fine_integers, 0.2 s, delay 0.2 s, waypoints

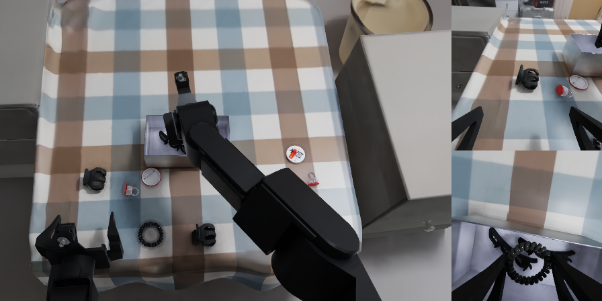R 638 11 61, 33 6 -94, 18 -98 0, 51. L 450 219 66, 94 -1 -35, 0 -100 3, 99. Camera 224 24 916, 39 -10 -92, -8 -99 7
63832,1069,6142,-30563,-2809,-5325,5145,44966,21891,6595,25656,213,17760,9932

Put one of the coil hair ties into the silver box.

63183,1390,4077,-30608,-2760,-4914,1010,44966,21891,6595,25655,213,17760,9932
